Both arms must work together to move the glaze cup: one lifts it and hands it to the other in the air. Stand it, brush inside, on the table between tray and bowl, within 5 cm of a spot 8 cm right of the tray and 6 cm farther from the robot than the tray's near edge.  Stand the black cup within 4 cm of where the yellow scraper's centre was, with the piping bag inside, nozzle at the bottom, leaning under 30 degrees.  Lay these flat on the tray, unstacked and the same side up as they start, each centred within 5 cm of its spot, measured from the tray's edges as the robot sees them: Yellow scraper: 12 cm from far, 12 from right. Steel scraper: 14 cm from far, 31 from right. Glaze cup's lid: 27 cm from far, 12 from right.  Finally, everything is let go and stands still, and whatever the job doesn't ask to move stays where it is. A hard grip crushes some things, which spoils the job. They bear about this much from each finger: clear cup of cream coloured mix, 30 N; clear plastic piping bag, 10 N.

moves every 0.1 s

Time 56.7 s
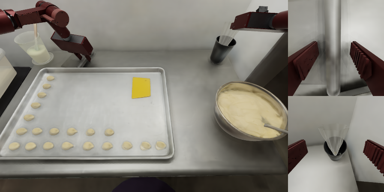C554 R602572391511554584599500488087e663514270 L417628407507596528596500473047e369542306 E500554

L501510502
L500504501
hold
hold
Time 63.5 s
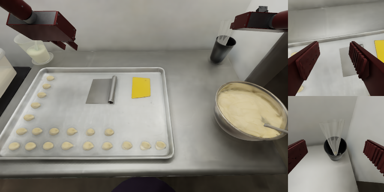C554 R602572391511554584599500488087e662514270 L422583373514588545598492484044e342524282 E500554

L438497527505502497500
L439500527505503497500
L440501527504503497500
L438502527504502497500
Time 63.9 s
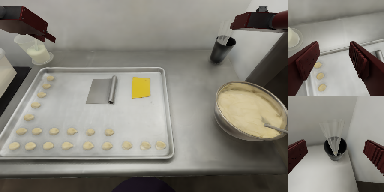C554 R602572391511554584599500488087e663514270 L396583385520584550597490478044e331532273 E500554

L439502527505503497500
L439503526504503497500
L440503526504503497500
L441505526505503497500
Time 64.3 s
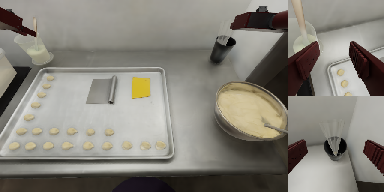C554 R602572391511554584599500488087e663514270 L371584397526579555595489471044e327538270 E500554

L442507526504502497500
L445507525504502497500
L451507523504502497500
L462507517503502497500
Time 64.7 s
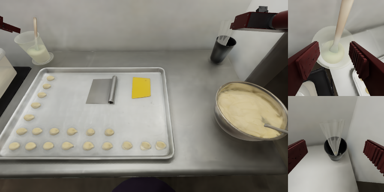C554 R602572391511554584599500488087e663514270 L348586407532574559593487466044e329542273 E500554

L468505514502501498500
L481503510
L490502506500501499500
L495501503
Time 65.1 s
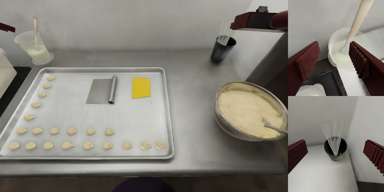C554 R602572391511554584599500488087e663514270 L340587411534573559592486465044e332543278 E500554

hold
hold
hold
hold
L500507502500500500488
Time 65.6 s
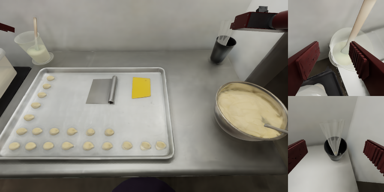C554 R602572391511554584599500488087e663514270 L340588411534573559592486464040e333544279 E500554

L500514505500500500488
L503520508
L504524510
L505523510
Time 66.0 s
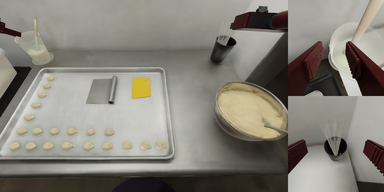C554 R602572391511554584599500488087e663514270 L341596415534573559592486464033e335547282 E500554

L506520510
L505515509
L504512507
L502506503
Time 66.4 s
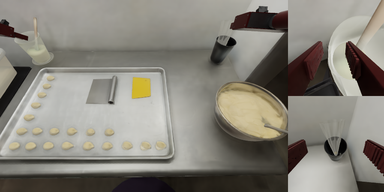C554 R602572391511554584599500488087e663514270 L343602418534573559592486464033e338549285 E500554

hold
hold
hold
L500500500501500500474
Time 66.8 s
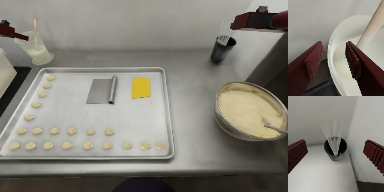C554 R602572391511554584599500488087e663514270 L343603418534573559592486464024e338549285 E500554

L500500500501500500474
L500500500500500500493
hold
hold
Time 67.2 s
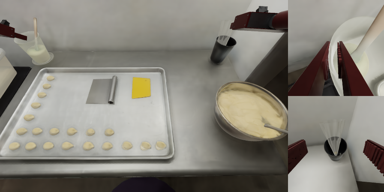C554 R602572391511554584599500488087e663514270 L343603418534573559592486464008e338550285 E500554

hold
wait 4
R500500500500500500460 L499492500
R500500500500500500460 L500485500
R500499500500500500478 L511476496
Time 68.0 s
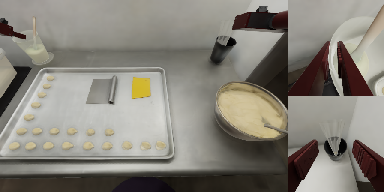C554 R602572391511554584599500488049e663514270 L344599418534573559592486464008e337548284 E500554

R500499500500500500492 L521468493500499500500
L533467488500498500500
L544471484
L550478482501499500500
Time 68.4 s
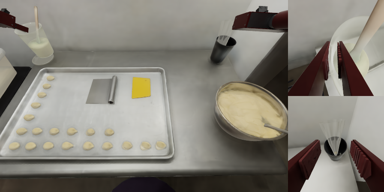C554 R602572391511554584599500488045e663514270 L360588412533574559593485467008e332542277 E500554

L553486481
L552490480501499501500
L553492481501498501500
L552495481
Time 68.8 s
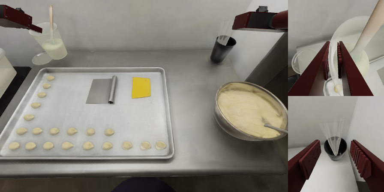C554 R602572391511554584599500488044e662514270 L383584403531573561594486469008e329539273 E500554

L553497480500499500500
L554497481
L554498481501499501500
R494500497498500501500 L555499480
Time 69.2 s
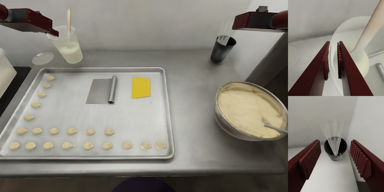C554 R602572391510554583599500488044e662513270 L405584395529573562595486472008e331535274 E500554

R487500494495500502500 L554499481500499500500
R472500488488501504500 L554499481
R460499482483502506500 L554499480500499501500
R447498477479501508500 L555499480501498501500
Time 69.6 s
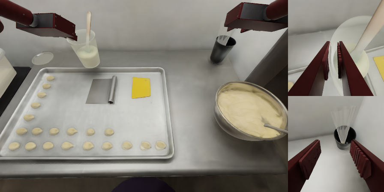C554 R589572385508571570599504485044e654510276 L428584387527573562596486475008e338530281 E500554

R442499474476501509500 L554499481
R439498473475502510500 L554499481500499500500
R440500472474502509500 L555499480
R439499473475502509500 L555499480501499500500e534492525
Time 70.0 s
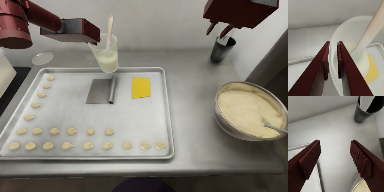C554 R564571374498592539597512479044e637508289 L451583378525573563596486478008e351524290 E500554

R438499472475502509500 L555500480e538494525
R439499472475501509500 L555501480500499501500
R440499473475501509500 L555500480
R445499475477502508500 L554499481500499500500
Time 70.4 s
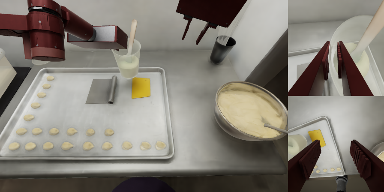C554 R538570362485599503594515471044e617512300 L475584370524573564597486480008e368520300 E500554

R449499476479502508500 L552499481
R458499480483500506500 L543499484e540497513
R468500485487500505500 L535500487500499501500e534500510
R479500490492501503500 L523501492
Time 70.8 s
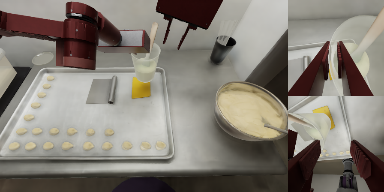C554 R522569354476595481593516466044e602517306 L491583364522573564597487481008e384518305 E500554

R487500494495501501500 L514500494
R494500498 L507499497
hold
hold
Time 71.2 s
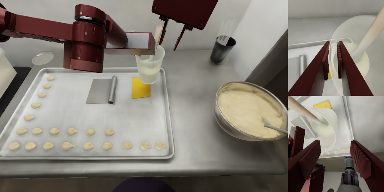C554 R520569354476594478592516465044e599518307 L494583363522573564597487481008e387517305 E500554

hold
R498506499500500500487
R496513498500500500487
R495519498
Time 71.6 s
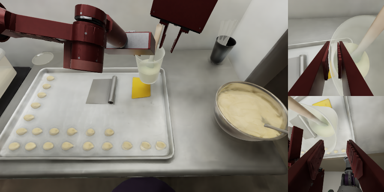C554 R518573353475594478592516465033e599520307 L494583363522573564597487481008e387517305 E500554

R495523497
R495523497
R496521496
R497516497
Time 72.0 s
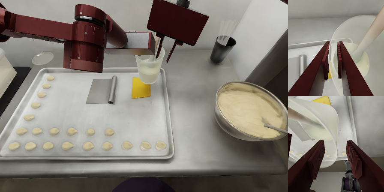C554 R516582351475594477592516465032e601523308 L494583363522573564597487481008e387517305 E500554

R498511498
R499505499
hold
hold
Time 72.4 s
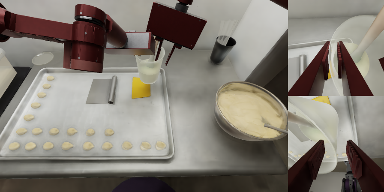C554 R516584351475594477592516465032e602525309 L494583363522573564597487481008e387517305 E500554

hold
R500500500500500500473
R500500500500500500473
R500500500500500500494
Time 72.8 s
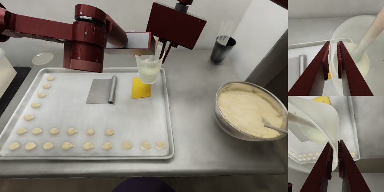C554 R516584351475594478592516464006e602525309 L494583363522573564597487481008e387517305 E500554

hold
hold
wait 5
L500500500500500500524
L500500500500500500524
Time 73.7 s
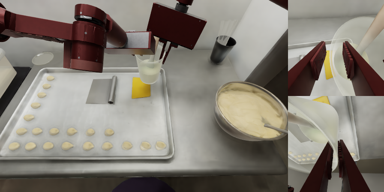C554 R516585351476594478592515465006e602525309 L494583363522573564597487482028e387517305 E500554

L499500500500500500508
hold
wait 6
L499493497
L498487493
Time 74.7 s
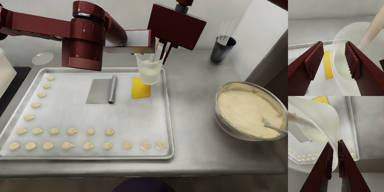C554 R516585351476594477592515465006e602525309 L494581362522573565597486482032e386516304 E500554

L495476486
L493467480
R504500494 L490469484
R507499488 L487475488
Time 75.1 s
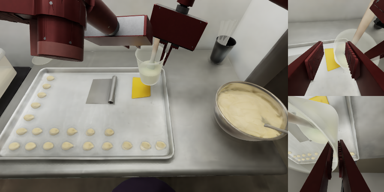C554 R517585349476594477592515465006e605525308 L490569355523573565597486482032e382511301 E500554

R516498475 L473484496498497500500e478501493
R523498464 L461490503496495500500e471507493
R526499459 L452501514495495501500
R528498458 L446510522494494501500
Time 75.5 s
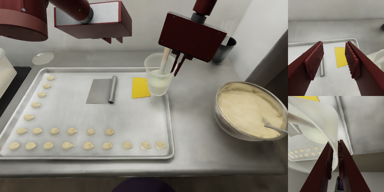C554 R527584333476594477592515465006e621522304 L473566358518577562598487488032e370513297 E500554

R529497457 L443517526494493501500
R529497457 L443519528494493501500
R528498457 L444520529493493500500
R529498456 L443522530493493500500
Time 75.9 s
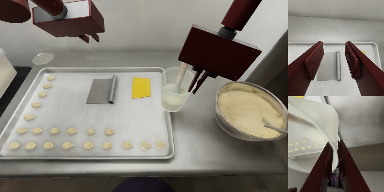C554 R539584314476594477592515465006e639520295 L449574371511582555599487499032e358521294 E500554

R528498457e536490471 L445523529494493501500
R528499458e535490469 L446523529494493501500
R528504457 L446523530494493501500
R527509458 L446523530493493501500
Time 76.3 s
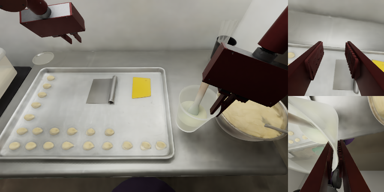C554 R550585295476594477592515465006e653518283 L425584384504587548599490510032e351527292 E500554

R523519464 L447524530493493501500
R519528471 L448524530494493501500
R512531482 L447525529494493501500
R507530490e508501491 L447526529494493501500
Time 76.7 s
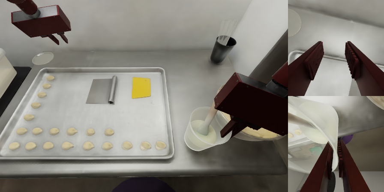C554 R557596284476594477592515464006e662521275 L402594397498592540597493521032e351532294 E500554

R503521495e503496494 L448527529494493500500
R501513499 L448528529493493500500
R500506500 L450530528493493501500
L452533527494493501500
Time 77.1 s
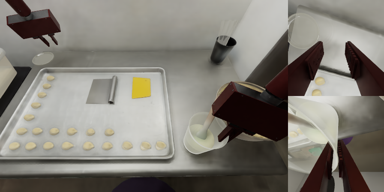C554 R558601284476594478592515464006e662520274 L379606410494595531595496531032e359538300 E500554

L458536522494494501500
Re499493497 L466538518494495501500
Re499491496 L478536513496496501500
L488531507498497500500
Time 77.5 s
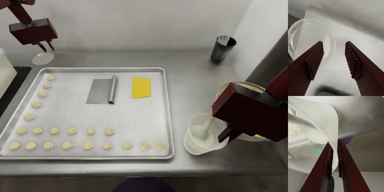C554 R558601283476594477592515464006e662519274 L366621417490597523592500538032e373548308 E500554

L493522503
L499514500
L501507500
hold
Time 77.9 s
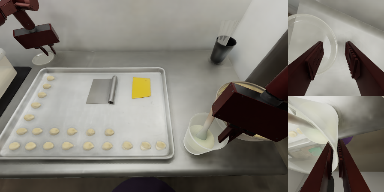C554 R558601283476594477592515464006e662519274 L365626417491597523592500539032e376552310 E500554

hold
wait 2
R500501500
R500502500
R500503500
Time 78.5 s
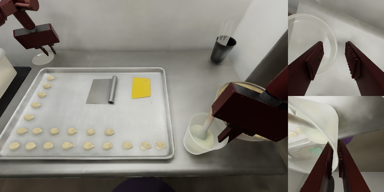C554 R558601284476594478592515464006e662518274 L365626417491597523592500539032e376552310 E500554

R500503500
R500503500
R500502500e499493497
R500502500e498492497
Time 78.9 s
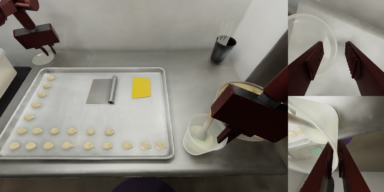C554 R558602283476594477592515464006e662518274 L365626417491597523592500539032e376552310 E500554

R501502500
R501503500
R500503500
R500503500
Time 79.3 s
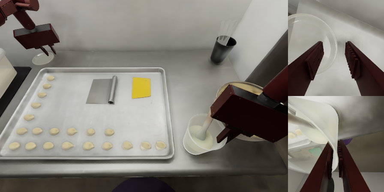C554 R558603284476594478592515464006e661517273 L365626417491597523592500539032e376552310 E500554

R500503500
R500503500e498493498
R500502500e498492497
R500502500
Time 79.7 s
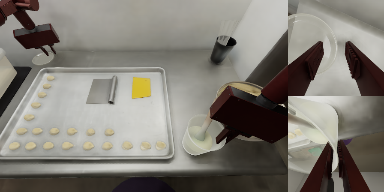C554 R557604284475594477592516464006e661515273 L365626417491597523592500539032e376552310 E500554

R500500500
R500500500
hold
hold
R500500500500500500526
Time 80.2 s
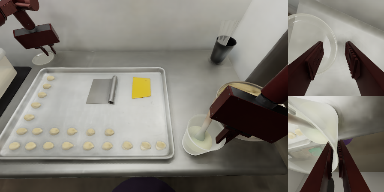C554 R557604284475594477592516464014e661515273 L365626417491597523592500539032e376552310 E500554

R500500500500500500526
R500500500500500500509
hold
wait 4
R502493501
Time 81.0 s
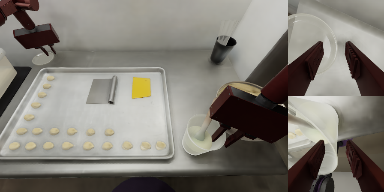C554 R558604284475594477592515464031e661515273 L365626417491597523592500539032e376552310 E500554

R504485503
R507467508
R510452511501500499500
R512447521511499493500e491466482
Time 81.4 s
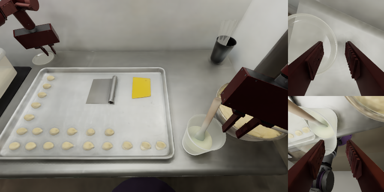C554 R561589288478596480593514465031e661510269 L365626417491597523592500539032e376552310 E500554

R512447531520498488500e480454481
R508458544523497486500
R504471553522497485500
R504475544518498488500
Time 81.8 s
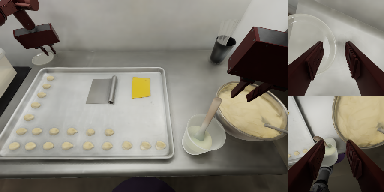C554 R565573307498599510596505472031e651494266 L365626417491597523592500539032e376552310 E500554

R504478532514498491500
R503485520509499494500
R502490513506499496500
R501495506503500498500
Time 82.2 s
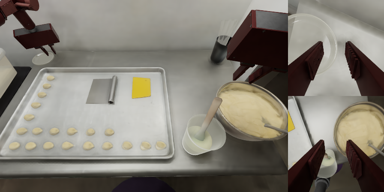C554 R566567315506597523597500474031e646489265 L365626417491597523592500539032e376552310 E500554

Re497496497
hold
hold
hold
